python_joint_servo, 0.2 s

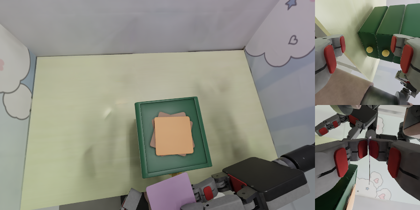R joints -107 102 -101 126 77 -101 11, 137 19 252, -22 98 -3, -14 0 99, 9. L joints -94 -93 -74 -92 27 147 121, 139 136 91, 75 -50 -44, 36 -24 90, 106. Camera 285 102 629, 26 -14 -95, -11 -99 12
right.servo_j([-1.860, 1.778, -1.756, 2.193, 1.344, -1.756, 0.192])
right.gripper.move(0.009)
left.servo_j([-1.641, -1.631, -1.287, -1.610, 0.480, 2.567, 2.120])
left.gripper.move(0.106)

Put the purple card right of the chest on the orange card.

right.servo_j([-1.740, 1.773, -1.805, 2.185, 1.348, -1.780, 0.465])
left.servo_j([-1.637, -1.632, -1.286, -1.611, 0.481, 2.563, 2.118])
